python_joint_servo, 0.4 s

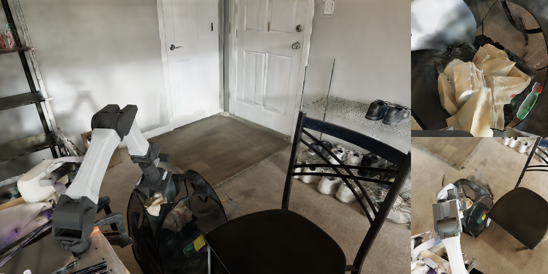R joints 38 151 88 -3 3 5, 374 290 -167, 35 21 -91, 53 -85 0, 74. Camera -71 -559 564, 59 68 -44, 74 -67 -4
arm.servo_j([0.667, 2.632, 1.530, -0.049, 0.046, 0.094])
arm.gripper.move(0.074)

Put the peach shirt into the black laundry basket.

arm.servo_j([0.673, 2.832, 1.784, -0.100, 0.062, 0.134])
